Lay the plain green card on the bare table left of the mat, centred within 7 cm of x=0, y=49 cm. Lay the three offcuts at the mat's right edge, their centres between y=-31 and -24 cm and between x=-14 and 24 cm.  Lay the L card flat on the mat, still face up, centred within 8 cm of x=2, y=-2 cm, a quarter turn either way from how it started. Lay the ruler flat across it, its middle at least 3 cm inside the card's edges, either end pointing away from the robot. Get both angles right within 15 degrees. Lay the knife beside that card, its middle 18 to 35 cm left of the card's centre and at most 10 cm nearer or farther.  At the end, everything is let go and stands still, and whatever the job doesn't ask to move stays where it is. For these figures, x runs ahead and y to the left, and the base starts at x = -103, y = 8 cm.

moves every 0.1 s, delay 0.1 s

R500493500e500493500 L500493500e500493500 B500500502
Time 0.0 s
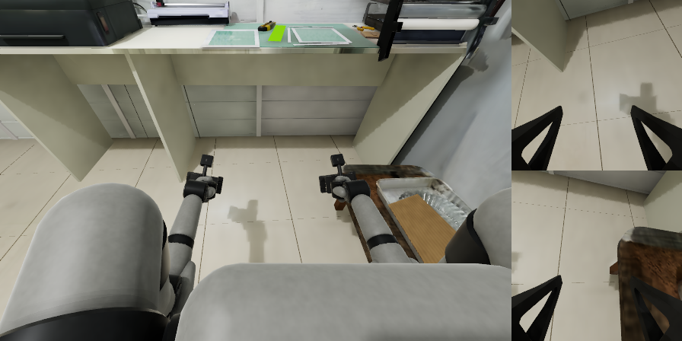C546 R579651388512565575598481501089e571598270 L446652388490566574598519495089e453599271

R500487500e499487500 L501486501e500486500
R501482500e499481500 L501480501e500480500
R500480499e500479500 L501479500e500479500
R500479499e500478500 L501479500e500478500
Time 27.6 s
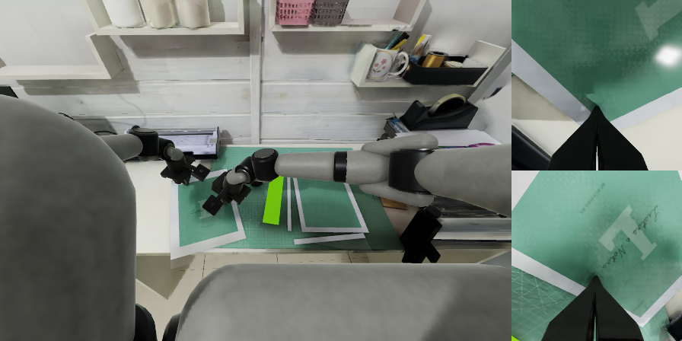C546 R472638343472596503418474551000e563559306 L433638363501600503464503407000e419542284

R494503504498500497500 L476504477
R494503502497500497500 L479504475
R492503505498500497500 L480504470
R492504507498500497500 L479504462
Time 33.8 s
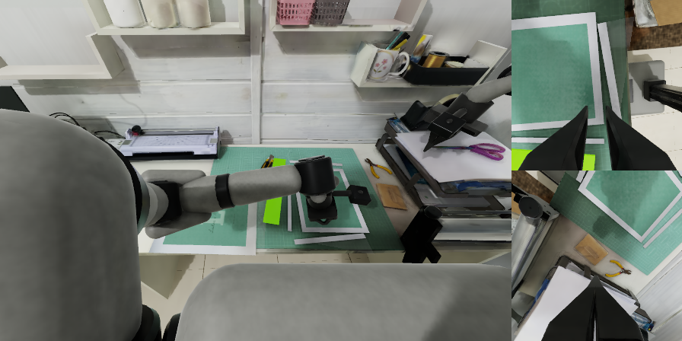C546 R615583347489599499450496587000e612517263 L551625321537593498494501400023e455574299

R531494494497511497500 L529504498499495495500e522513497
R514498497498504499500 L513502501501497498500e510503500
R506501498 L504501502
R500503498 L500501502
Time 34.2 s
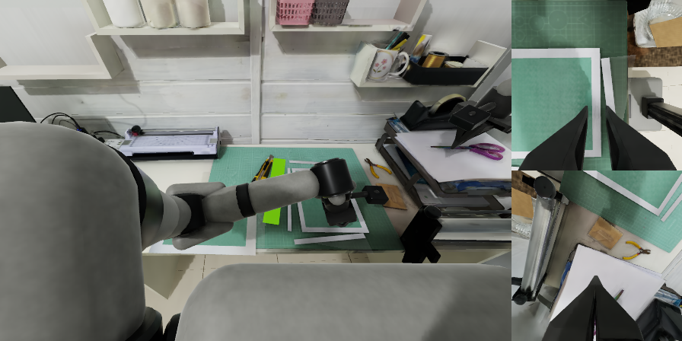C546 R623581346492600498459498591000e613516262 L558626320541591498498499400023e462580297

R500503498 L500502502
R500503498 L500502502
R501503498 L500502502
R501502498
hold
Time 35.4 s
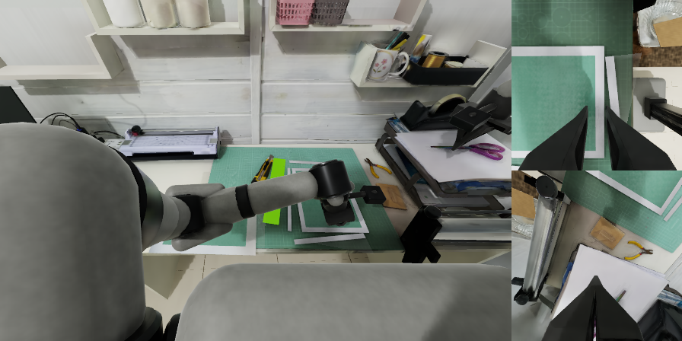C546 R623582345492600497459499591000e613516262 L557629321542591501499501400023e462581296

L496523497
L498517497
L499511499
L499509498
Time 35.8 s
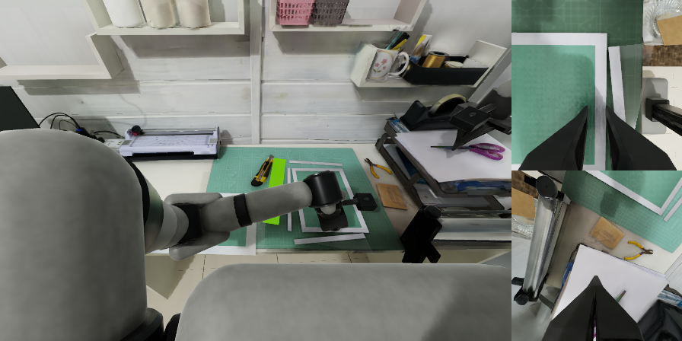C546 R623582345492600497459499591000e613516262 L556636321541591500500500400023e461584294

L500507497
L499508497
L499506498500500500477
L498505497499500501477e499497502
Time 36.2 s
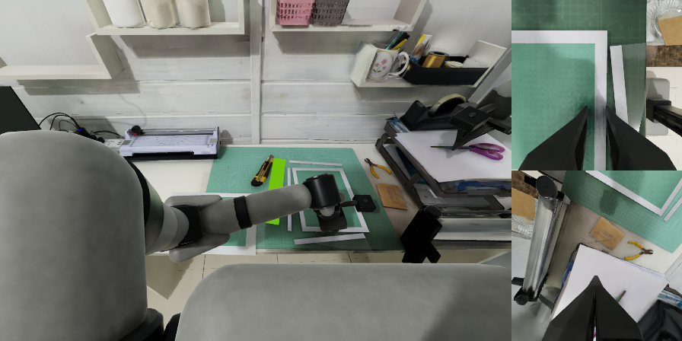C546 R623582345492600497459499591000e613516262 L557637322543590501499501400012e461584294

L497505497499500501489e498496502
L496506495498500501493
L496505496499500501493
L496505496498500501493
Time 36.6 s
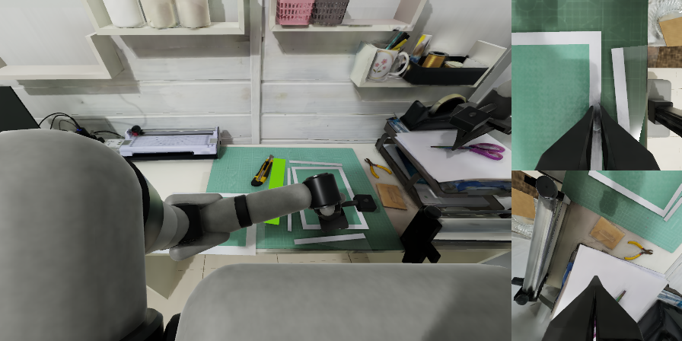C546 R623582345492600497459499591000e613516262 L558637322543590502500502400009e461584294

L497504496
L497504496
L497504497
L497504497
L497504497
L497504497
L497504497
L497504497
L497504496
L497504496
L497504497
L497504497
L497504497
L497495497
L497486497499500499493
L497473497499500497493
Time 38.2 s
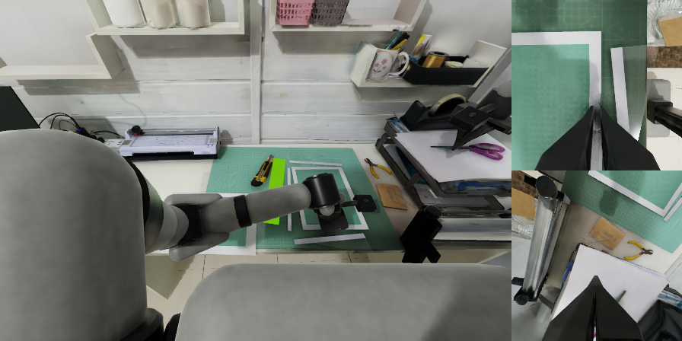C546 R623582345492600497459499591000e613516262 L557637321542591501500501400009e460583294

L501462500500501495493
L503452505500501493493
L502449506500500492493
L501449506500500491493
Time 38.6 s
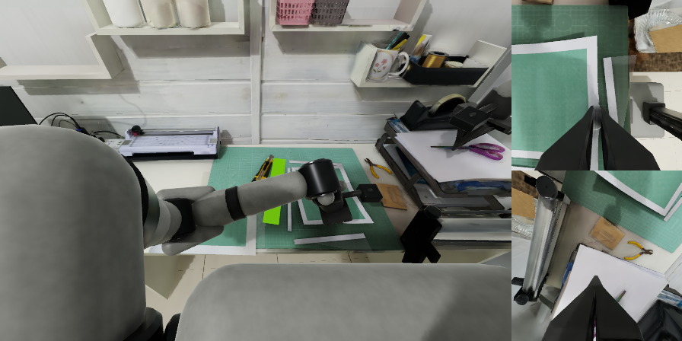C546 R623582345492600497459499591000e613516262 L557621321550587500500500400009e457580296

L501450505500501491493
L501450509500501493493e494481512
L501450512500500495493e498476515
L501450518502500497493
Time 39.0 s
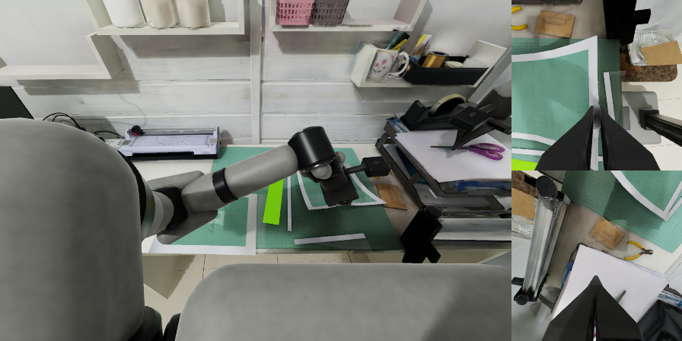C546 R623582345492600497459499591000e613516262 L556603324557582498499498400009e455574299

L502451519
L503452520
L503453523
Re496495502 L502457528503500503493
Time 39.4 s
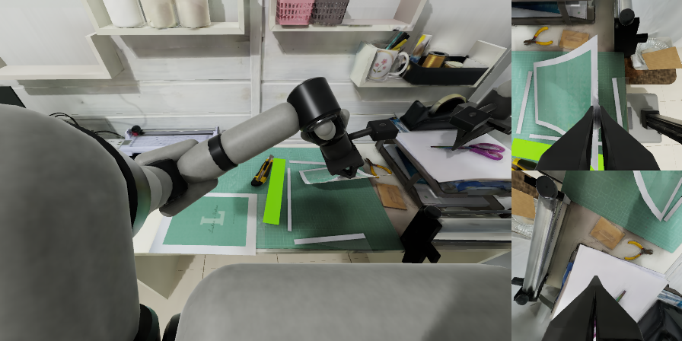C546 R623582345492600497459499591000e613516262 L556586334558581500500500400009e456562306

Re496495502 L503460529505501506493
R498496504 L503460530506501507493e511439512
R497495505 L502459532507501507493e511437507
R498500500 L487461525507500507493
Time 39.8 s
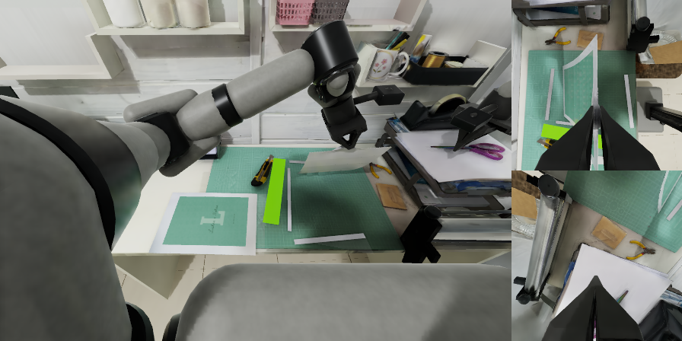C546 R624581345493600496459500591000e612516263 L555573347549587505501506400009e457544309

L473466513506501507493
L450475498505501506493
R499500502 L433481487504500506493
L425486491502500506493
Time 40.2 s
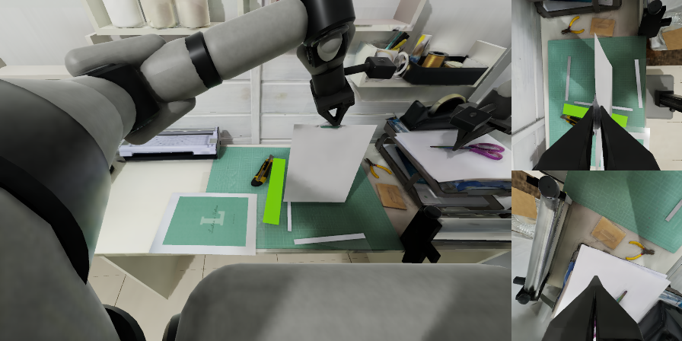C546 R623581345492600497459500591000e612515262 L538564348541591511499512401009e448528304

L424487502503499506493e446467459
L425487513503499506493e454469457
L426488518502499506493
R494501505 L425494520501499505493
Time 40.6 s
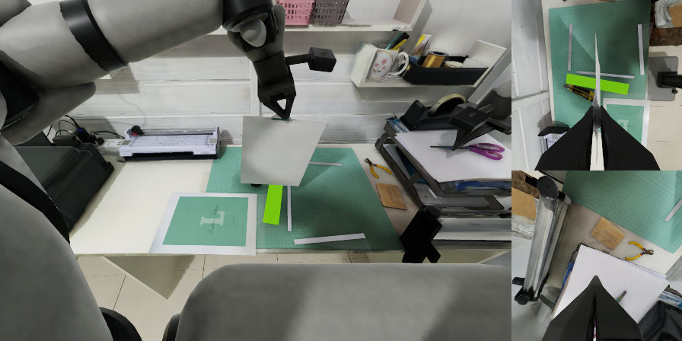C546 R623582345492600497459500591000e612515263 L508560352534593513498515401009e428519290

R488503509 L424496519500499505493
R471507521 L423498514499498505493
R458509529 L425500509499498504493
R445511536e488506529 L426500509499499504493
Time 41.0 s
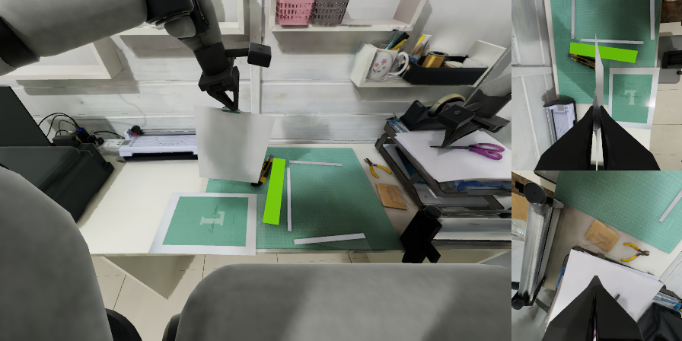C546 R615584352492600497461500592000e610517268 L478560358527595513498514401009e419515277

R444512537e485508532 L425500512499499504493
R447514539 L427502515499499504493
R449517538 L427503518499499504493
R450525536501504499530 L429504518499499503493
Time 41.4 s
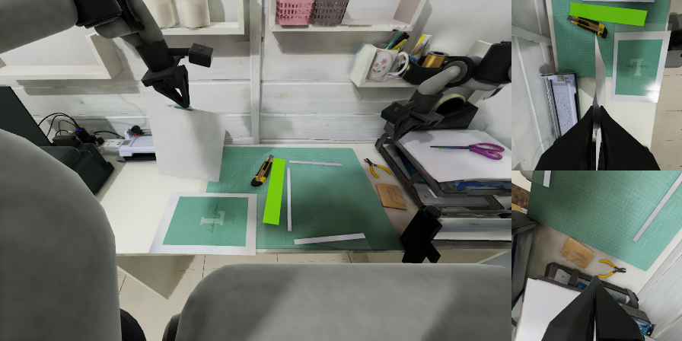C546 R593590367492600497459500591000e604522280 L447561365521597512498513401009e415515271

R451533534502508499530 L430506516499500502493
R454539531503513498523 L434508511498500502493
R458545528503517498505 L439509508498500502493
R460550524503518498500 L462510495
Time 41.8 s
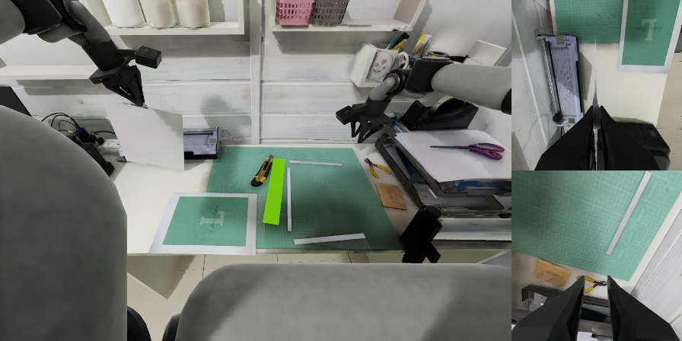C546 R576603381495600503478496597029e595530292 L417564370516598511500511401009e413518270

R462552523503518498500 L478512483498501500493
R464551521503517497500 L492512465
R465548520503516498500 L498514453499501500493
R471533514502511500500 L500517447
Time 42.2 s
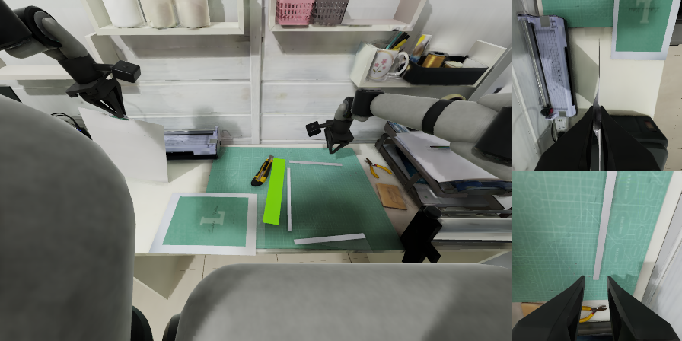C546 R563623391501600509503491600029e583541302 L411570358516598508498509400009e412516263

R480521509501507500500 L499519448
R492509505500504500500 L501521452499500500493
R500503502 L501521457
R502501499 L502518469
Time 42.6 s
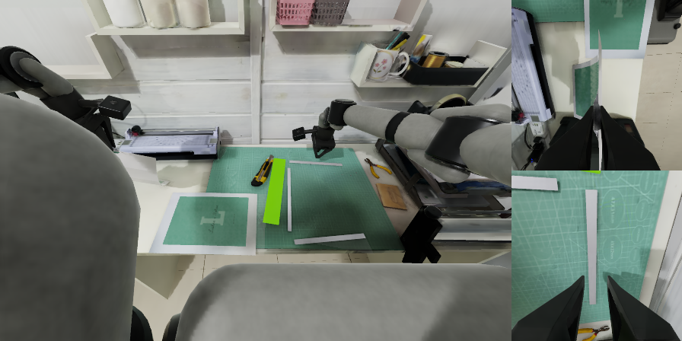C546 R558628393501600510509490599029e576546306 L410580338515599506499506400009e412509248

R502501499 L503515476
R502501499 L504507490
R502501499 L505501498
R502501499 L505498502
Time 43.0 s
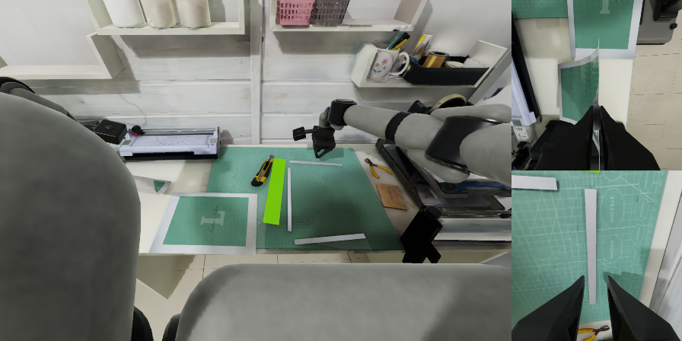C546 R558628393501600510509490599029e576546306 L410585331515599506500506400009e413506243

L505498503
L505498503
L503498502
L503498501
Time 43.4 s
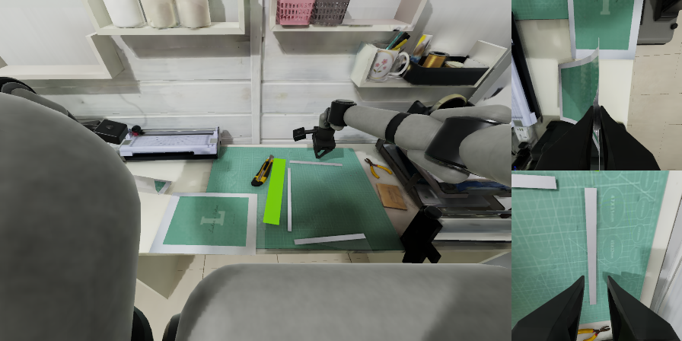C546 R558628393501600510510490599029e576547306 L410585331516599506499507400009e413506243

L502499501
hold
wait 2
L500494505
L500489510
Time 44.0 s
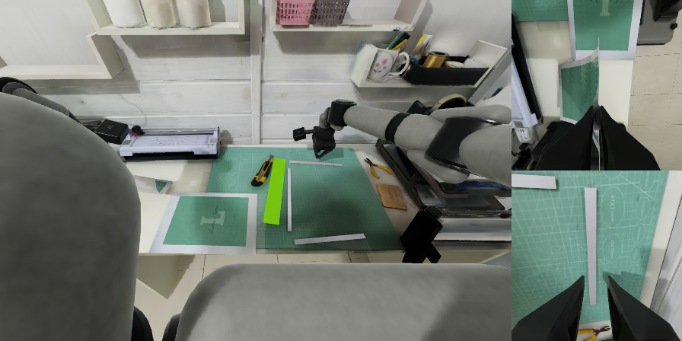C546 R558628393501600510510490599029e576547306 L411585332516599506498507400009e413507243

L500483516
L499481519
L499479521
L500481521
